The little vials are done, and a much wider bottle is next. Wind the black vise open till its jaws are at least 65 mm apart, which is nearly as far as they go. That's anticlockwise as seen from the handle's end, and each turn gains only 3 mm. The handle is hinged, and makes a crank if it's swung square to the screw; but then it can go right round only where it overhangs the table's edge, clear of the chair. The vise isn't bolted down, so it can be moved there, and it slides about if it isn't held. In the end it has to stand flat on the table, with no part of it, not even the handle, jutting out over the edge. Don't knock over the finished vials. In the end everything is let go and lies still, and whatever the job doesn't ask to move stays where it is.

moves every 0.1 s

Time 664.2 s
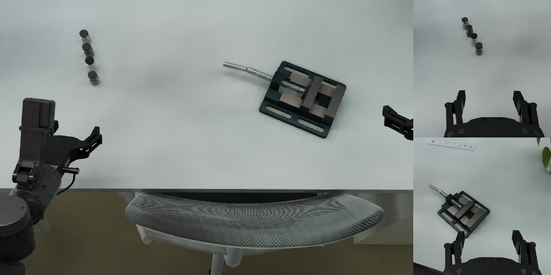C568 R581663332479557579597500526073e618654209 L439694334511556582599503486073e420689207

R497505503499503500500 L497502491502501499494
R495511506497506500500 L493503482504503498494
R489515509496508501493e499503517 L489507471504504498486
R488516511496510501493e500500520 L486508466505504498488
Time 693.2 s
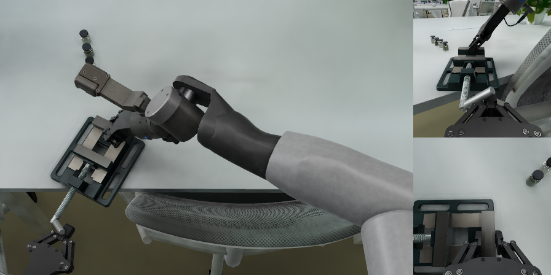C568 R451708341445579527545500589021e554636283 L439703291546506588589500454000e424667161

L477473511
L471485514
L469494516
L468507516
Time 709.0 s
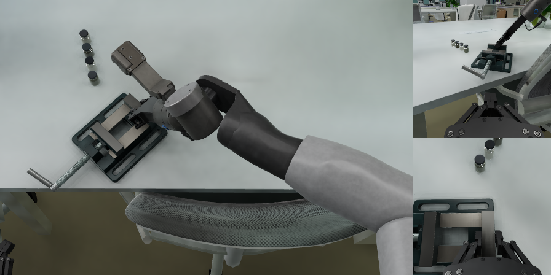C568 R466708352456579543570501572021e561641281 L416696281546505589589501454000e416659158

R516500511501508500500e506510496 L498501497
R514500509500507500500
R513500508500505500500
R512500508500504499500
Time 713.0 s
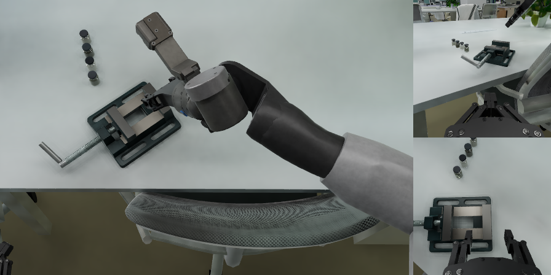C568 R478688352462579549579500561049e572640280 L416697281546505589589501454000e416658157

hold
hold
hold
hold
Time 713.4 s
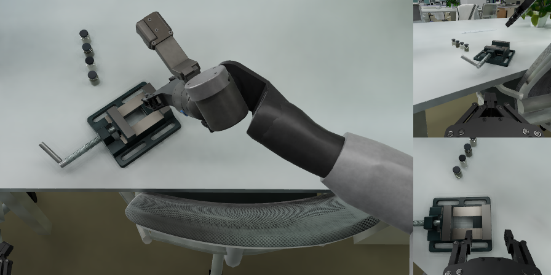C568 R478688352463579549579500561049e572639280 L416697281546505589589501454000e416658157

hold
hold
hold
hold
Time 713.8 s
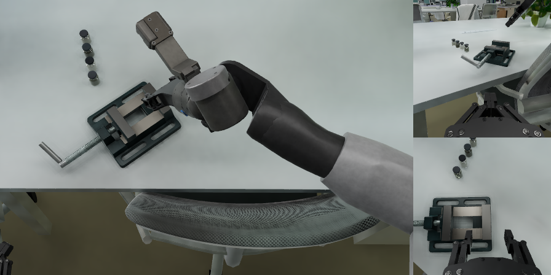C568 R478688352463579549579500561049e572639280 L416697281546505589589501454000e416658157

done
